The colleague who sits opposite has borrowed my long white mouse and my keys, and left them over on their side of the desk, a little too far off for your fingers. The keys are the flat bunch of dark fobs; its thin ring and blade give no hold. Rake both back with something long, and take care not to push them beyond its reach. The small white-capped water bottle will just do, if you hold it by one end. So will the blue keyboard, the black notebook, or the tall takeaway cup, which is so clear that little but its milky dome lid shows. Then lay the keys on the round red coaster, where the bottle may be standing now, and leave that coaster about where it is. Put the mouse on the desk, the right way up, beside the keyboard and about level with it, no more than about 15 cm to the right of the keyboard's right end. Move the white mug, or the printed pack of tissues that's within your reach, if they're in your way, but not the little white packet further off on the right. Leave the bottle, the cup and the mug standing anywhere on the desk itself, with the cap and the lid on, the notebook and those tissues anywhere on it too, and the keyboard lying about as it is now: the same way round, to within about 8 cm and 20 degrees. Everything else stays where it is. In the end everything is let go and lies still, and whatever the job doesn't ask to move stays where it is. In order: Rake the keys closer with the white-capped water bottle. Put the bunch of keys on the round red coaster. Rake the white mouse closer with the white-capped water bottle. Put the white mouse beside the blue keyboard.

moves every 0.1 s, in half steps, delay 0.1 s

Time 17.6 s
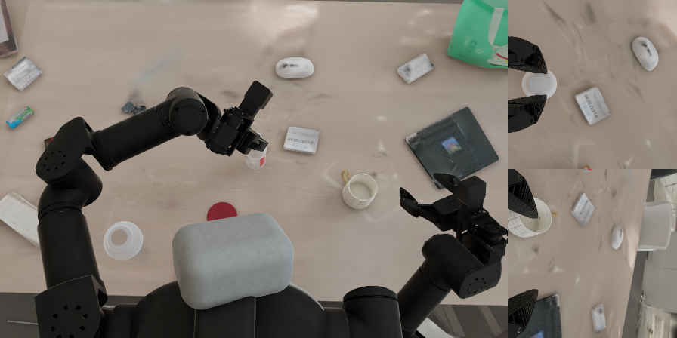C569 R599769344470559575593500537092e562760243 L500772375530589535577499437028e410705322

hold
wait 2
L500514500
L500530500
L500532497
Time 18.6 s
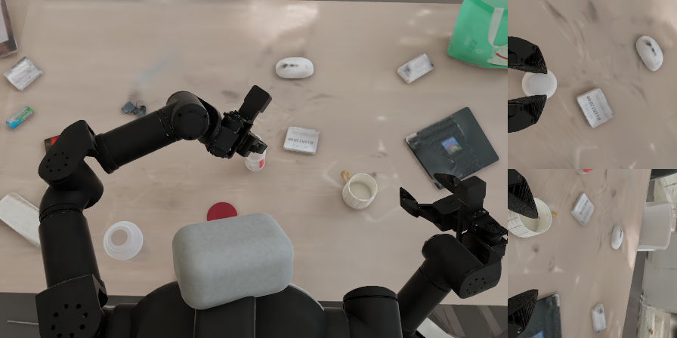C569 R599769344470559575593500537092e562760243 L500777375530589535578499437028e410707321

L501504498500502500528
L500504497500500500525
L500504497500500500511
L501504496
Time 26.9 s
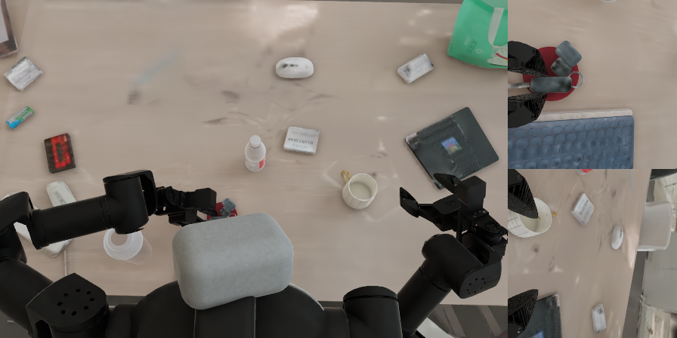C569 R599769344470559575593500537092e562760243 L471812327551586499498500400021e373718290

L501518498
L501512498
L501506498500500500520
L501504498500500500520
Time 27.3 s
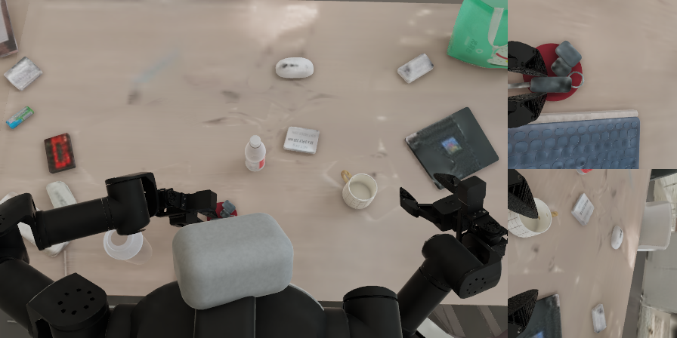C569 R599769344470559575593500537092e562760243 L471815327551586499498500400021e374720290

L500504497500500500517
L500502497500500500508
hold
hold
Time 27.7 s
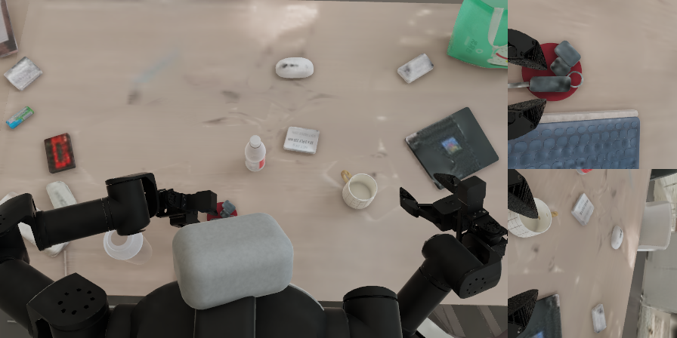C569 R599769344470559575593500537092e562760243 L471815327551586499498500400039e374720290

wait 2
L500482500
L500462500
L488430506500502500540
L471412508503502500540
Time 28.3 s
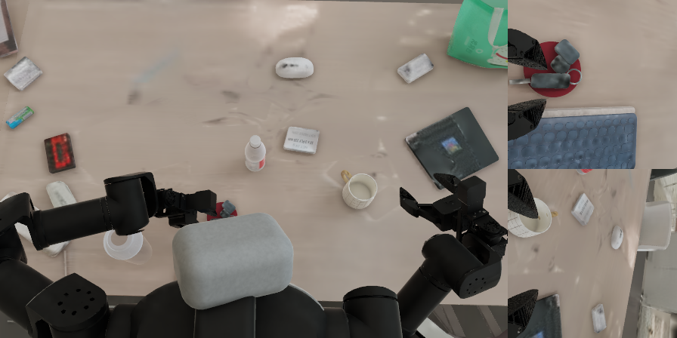C569 R599769344470559575593500537092e562760243 L471811326550586498498499400044e373718290

L478442513506500499540
L494480508503498500526
L502496501500500500514
L502496501500500500506
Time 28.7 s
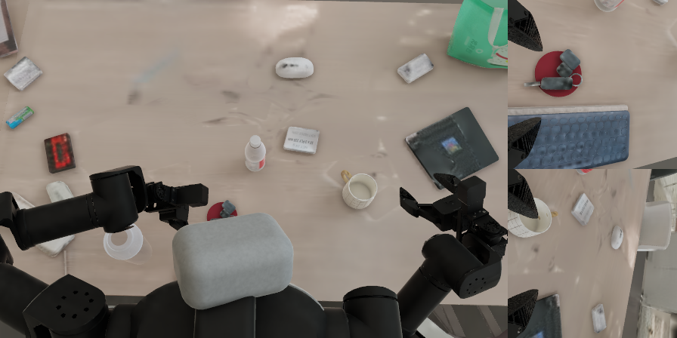C569 R599769344470559575593500537092e562760243 L467802327550586499498500400089e369713288

L502496501
L503496502
L503498502
hold
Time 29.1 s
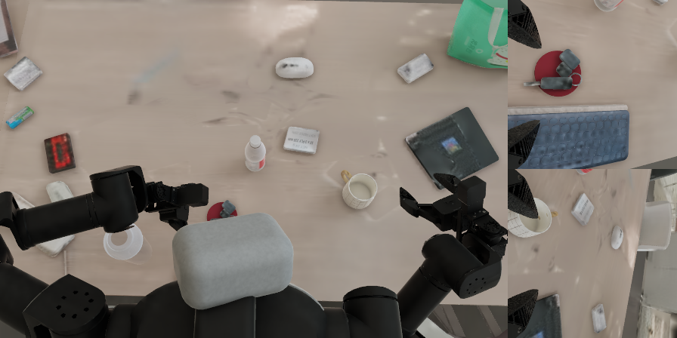C569 R599769344470559575593500537092e562760243 L467802327550586499498500400093e369713288

hold
hold
R494498505e500500503
R478494523503494502500e503500512
R452484544505486504500e505500526
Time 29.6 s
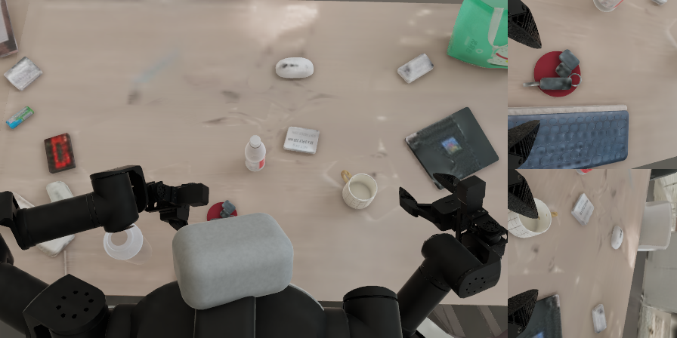C569 R598768345469559575593500537092e562760244 L468801327550586499498500400093e369713288

R429478564505480506500e509498542
R403470580507474508500e510496553
R382462587508470506500e512494561
R365456587506466505500e513490570
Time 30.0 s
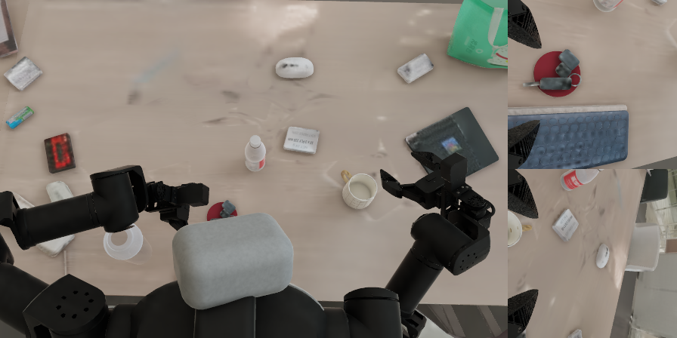C569 R582764358456554572586502551092e564760252 L468801327550586499498500400093e369713288

R352454581505462504500e514486575
R340454573504458501500e516480579
R336456559502458497500e514474581
R338464543500458493500e514470581
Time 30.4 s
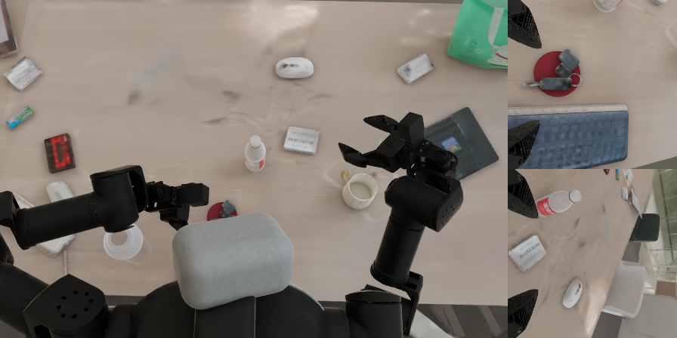C569 R551755373437551559569502572092e567756267 L468801327550586499498500400093e369713288

R344474528498458489500e514464578
R358488513495460484500e515460576
R374500501493464480500e513456572
R392512491492468477500e514454565
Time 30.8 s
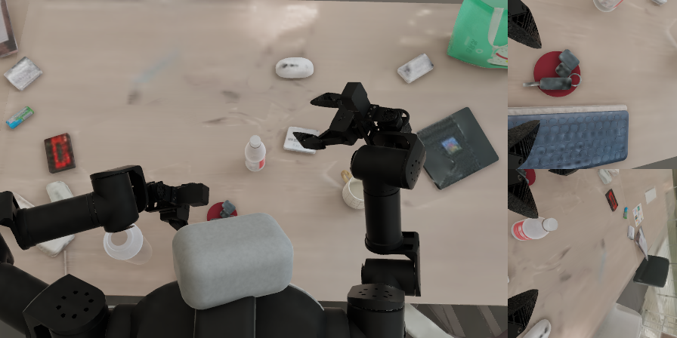C569 R521751378428558537546500589092e570749282 L468801327550586499498500400093e369713288

R412524487492472474500e513454560
R435534484492476471500e513454552
R458540483492482471500e512454547
R475542484492486471500e513458540
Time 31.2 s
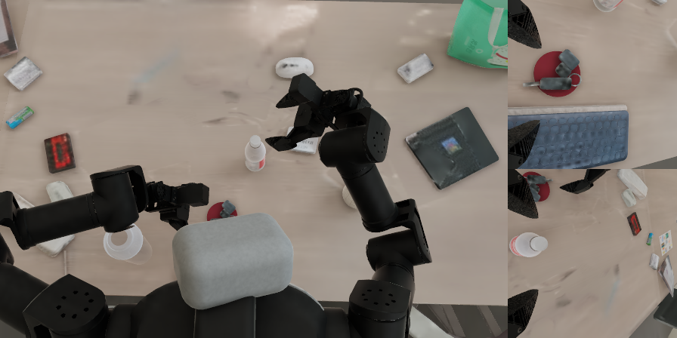C569 R504756375435573520528499596092e572740293 L468801327550586499498500400093e369713288

R491542486492488474500e510462533
R500538490494492478500e511466526
R508532493494496481500e510472520
R509522494496496485500e506480515
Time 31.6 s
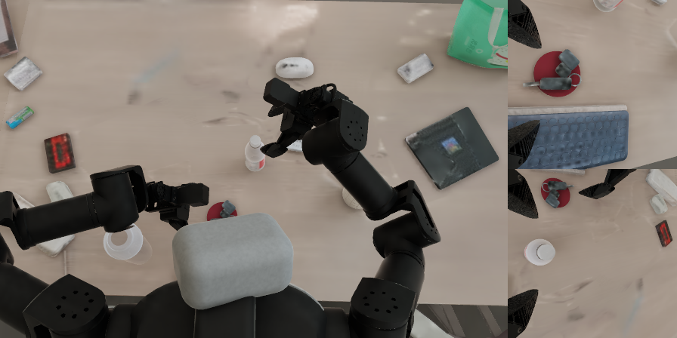C569 R502765372447584512521500598092e574733299 L468801327550586499498500400093e369713288

R507514498497498490500e504488508
R506506499e502494504
hold
hold
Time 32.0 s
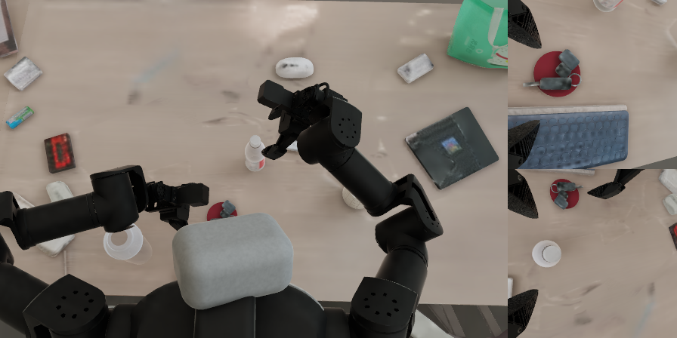C569 R503767371451587510520500598092e575731301 L468801327550586499498500400093e369713288

hold
hold
R489520502500500500462
R478540503500500500462
R471550498499498502467
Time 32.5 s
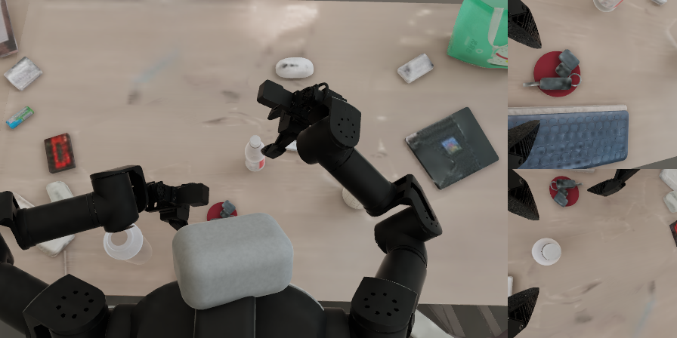C569 R502769372452587511520499598081e574732301 L468801327550586499498500400093e369713288

R474548498499500502481
R483536500498500499495
R486526499
R492514501500500500460
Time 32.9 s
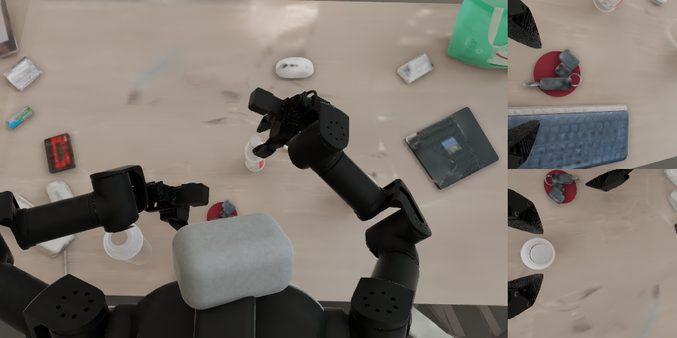C569 R498777372452587510520500598055e571735300 L468801327550586499498500400093e369713288

R496504499499500502460
R498502499500500500460
R498500499502500501471
R498500499502500501473
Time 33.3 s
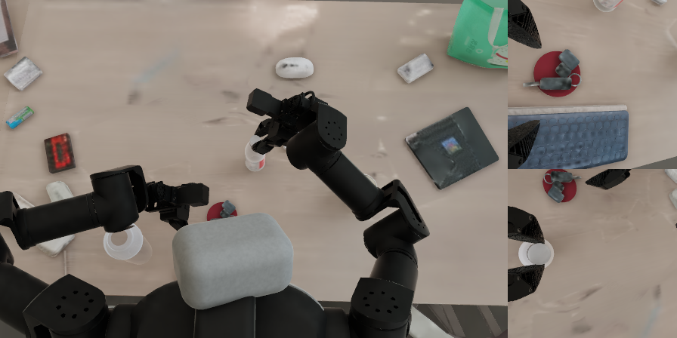C569 R498778372452587510520500598028e570736300 L468801327550586499498500400093e369713288

R498500499500500500473
R500500500500500500473
R500488500
R500476500
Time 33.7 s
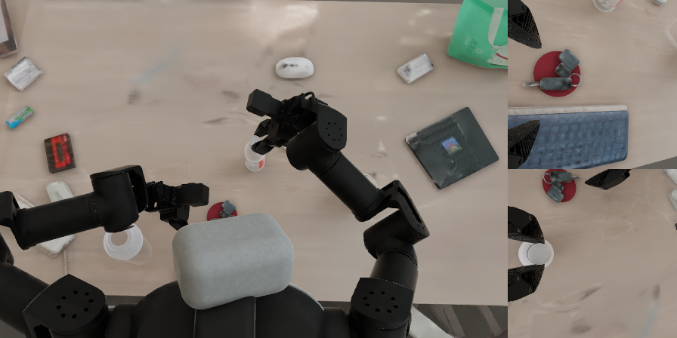C569 R497778372452587510520500598028e570736300 L468801327550586499498500400093e369713288

R499462502
R500454503
R499470504
R499488504
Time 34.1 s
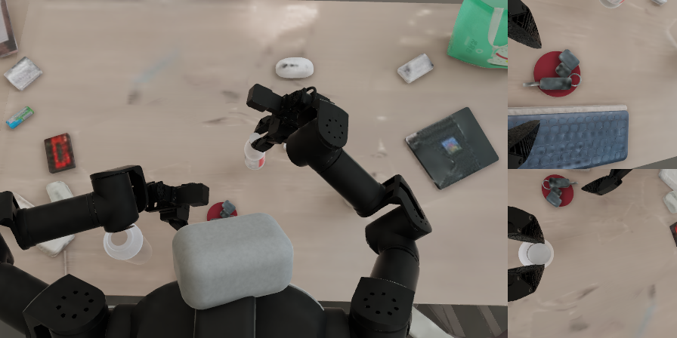C569 R497772372451587510520501598028e570733302 L468801327550586499498500400093e369713288

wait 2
R499498504e500498500
R499500512503500502490e499500502
R498504523506502502490e497500500
R495506534508506503490e496502502
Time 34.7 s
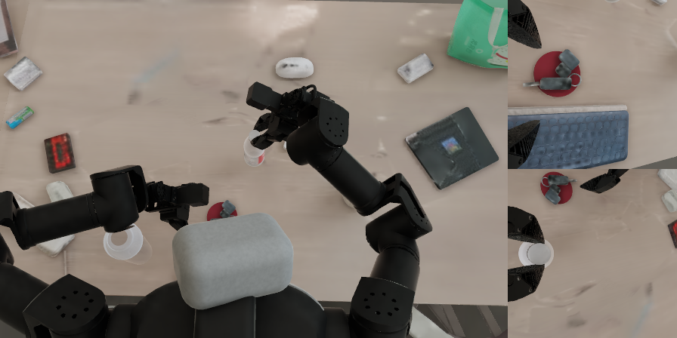C569 R497771374451586512520498598028e570733302 L468801327550586499498500400093e369713288

R490508543510508507490e494502501
R490506553513508510490e494504501
R493506560513510510490e493504500
R489506564514514511490e490504500
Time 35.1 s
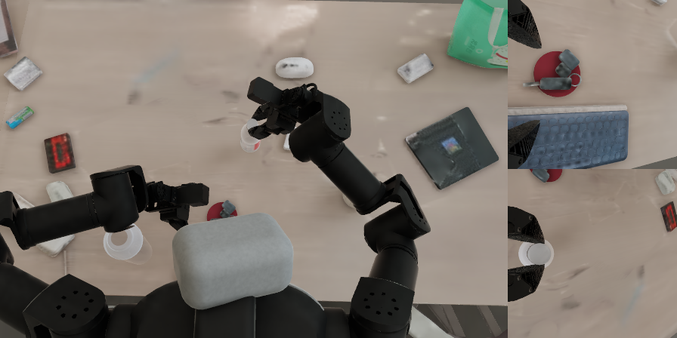C569 R495772384448583522526491596028e569733302 L468801327550586499498500400093e369713288

R489502572518516513490e491506498
R491498576518518516490e491506498
R496496582518522519490e491506498
R501492586517526520490e490506500
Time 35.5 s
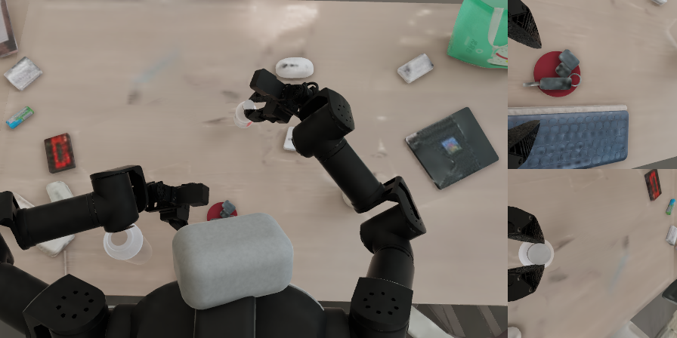C569 R493772400444573539539482590028e567734302 L468801327550586499498500400093e369713288

R509490584516530522490e490506500
R516486585516532522490e490506500
R528486583516536522490e490506500
R537484580515538524490e491506498
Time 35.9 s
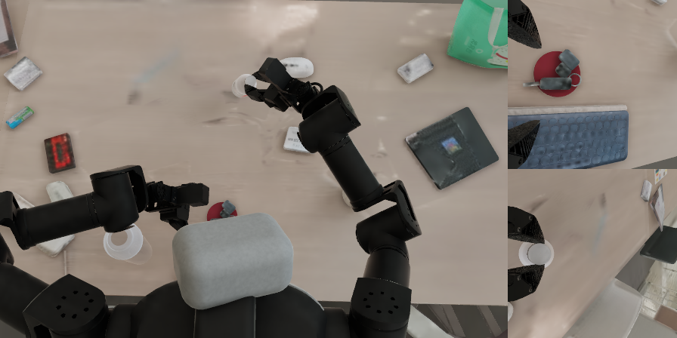C569 R495769418445557561561478576028e565735302 L468801327550586499498500400093e369713288

R549488574512540521490e488506499
R560492570509542522490e488504499
R566494562509542522490e490504500
R575500554506542519490e491504498
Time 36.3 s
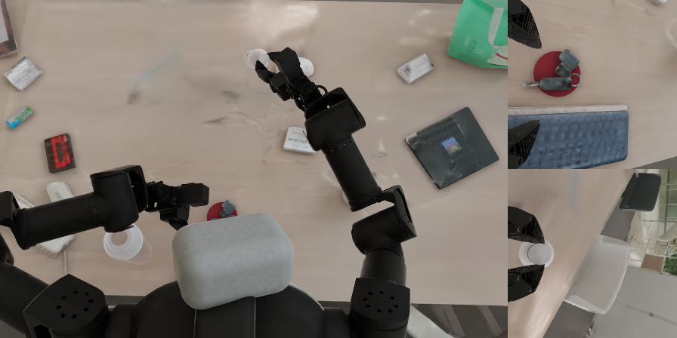C569 R506766434458543580584484552028e563736302 L468801327550586499498500400093e369713288

R576506542502540517490e491504498
R572508534502538517490e491504498
R568512526501534516490e493504500
R561516516499530512490e494504498
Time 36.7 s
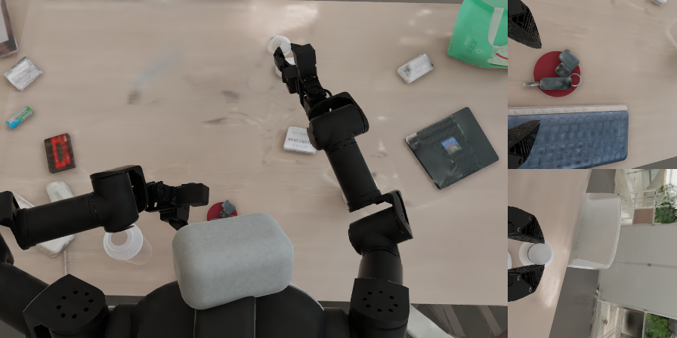C569 R521767443479536591597494525028e562737302 L468801327550586499498500400093e369713288

R552512511498524509490e496502499
R535510506500518507490e497502500
R522506504499510504490e498502499
R507502500e498502499
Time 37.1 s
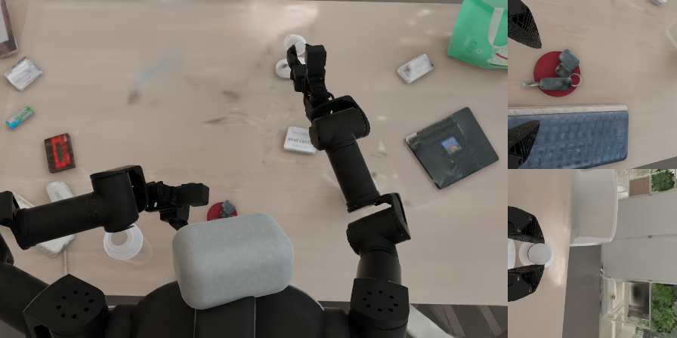C569 R531769445491536593600500510028e561737302 L468801327550586499498500400093e369713288

hold
hold
hold
hold
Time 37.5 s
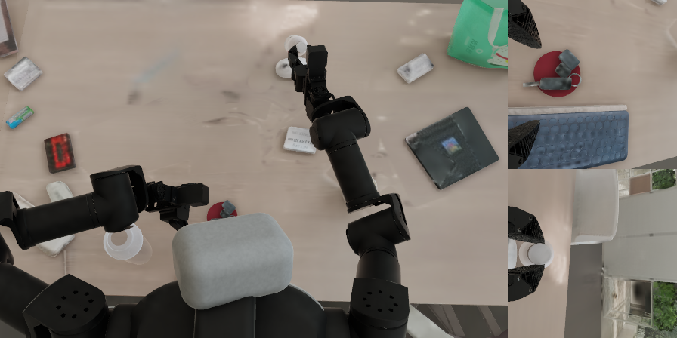C569 R532770445492537593600500509028e560737302 L468801327550586499498500400093e369713288

R473500502500496500490
R446502505500492500490
R434502505500488500490
R436500505500488500490
R465516516
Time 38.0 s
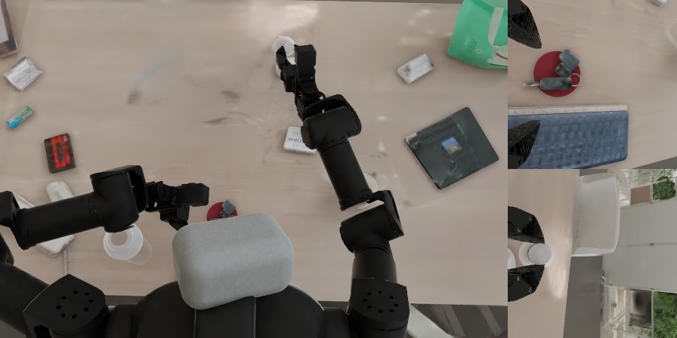C569 R521771445486537592599501515028e557736304 L468801327550586499498500400093e369713288

R486532525e475474526
R502542517e482476521
R503540510
R499530504
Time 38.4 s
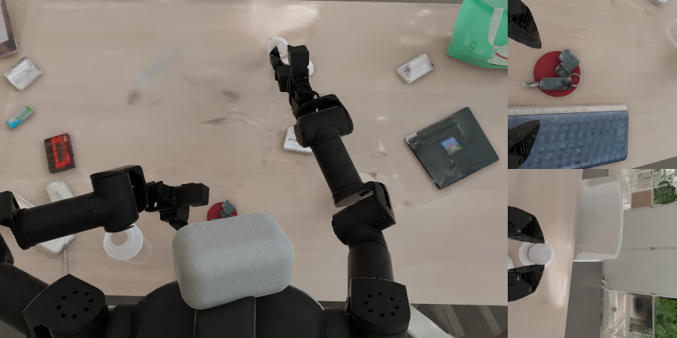C569 R518777448484537592599501517028e552733307 L468801327550586499498500400093e369713288

R500524500
R508510496
R512502491
R516500485501502498490
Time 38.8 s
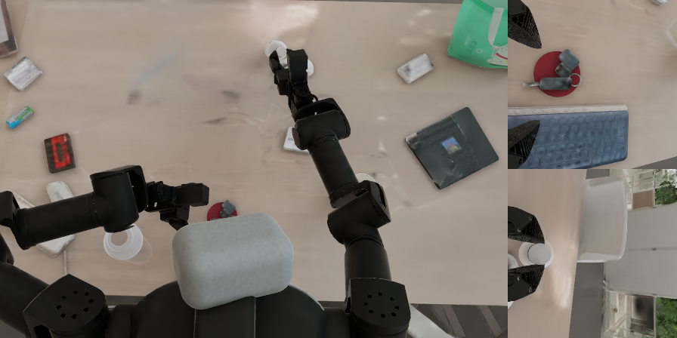C569 R518780448484537592599500517028e551733307 L468801327550586499498500400093e369713288

R520502480
R526502472500504500490e551512478
R535500466e559512474
R534502465500502497490
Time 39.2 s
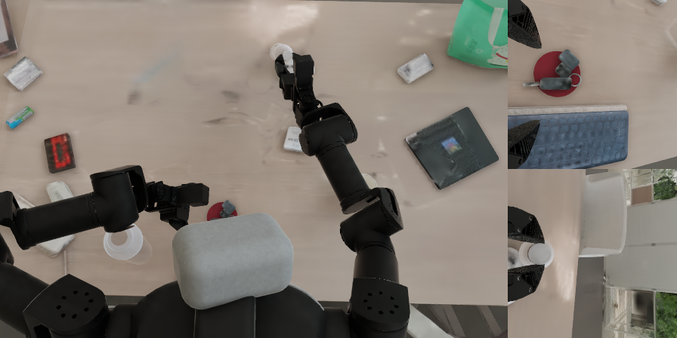C569 R523780444486536592599501514028e559736303 L468801327550586499498500400093e369713288

R531504466496504499490
R531500468494506501490
R532496474497506500490
R522498481
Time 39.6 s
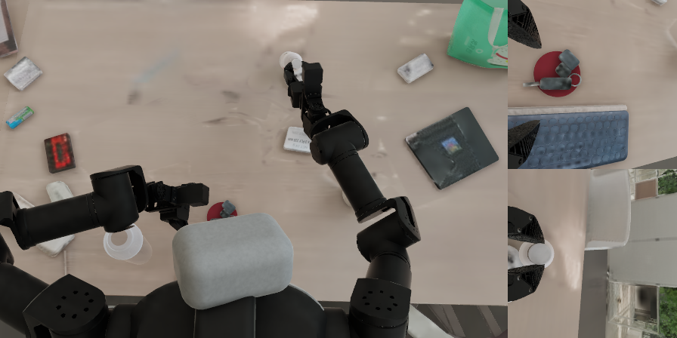C569 R530780437489539591599500511028e567739298 L468801327550586499498500400093e369713288

R518500483498502499490
R519500484
R517498488497502500490
R516500489
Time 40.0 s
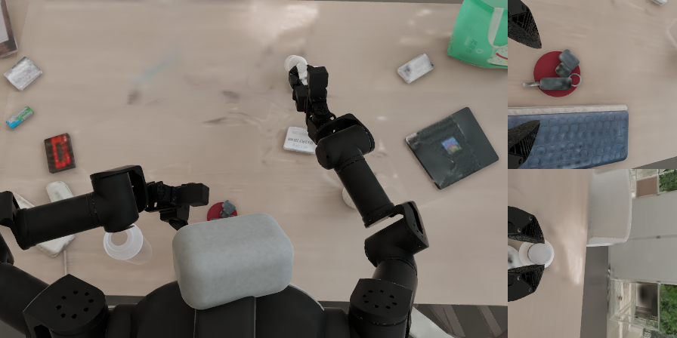C569 R533780434490540591599500510028e571740295 L468801327550586499498500400093e369713288

R510498493
R512500494
R510502493498502499490
R513502492
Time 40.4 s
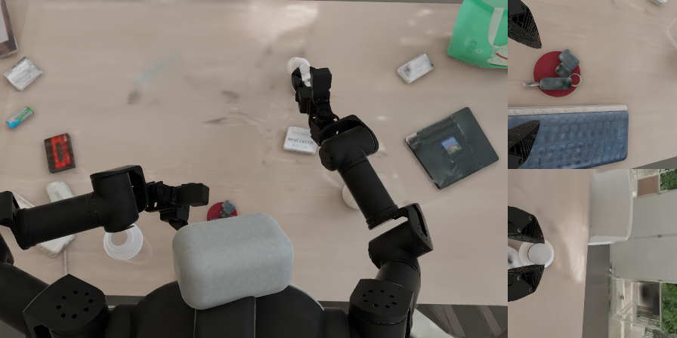C569 R535780432491541591600500510028e573740294 L468801327550586499498500400093e369713288

R510500493
R508500496
R504502498
hold
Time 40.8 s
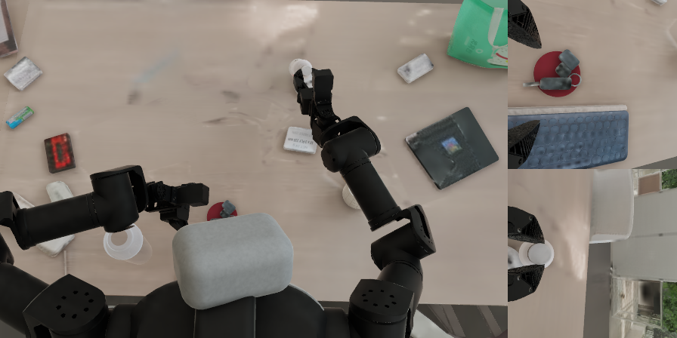C569 R536780431491541591600500509028e574740293 L468801327550586499498500400093e369713288

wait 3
R508500496500502500490
R510500493
R515500486497504500490
R519500484
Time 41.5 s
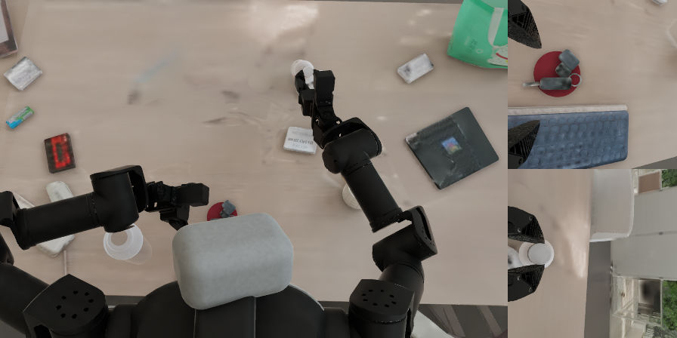C569 R537780430493541591600500508028e575740292 L468801327550586499498500400093e369713288

R526496479497504500490
R533498472497506500490
R522498484
R518500486
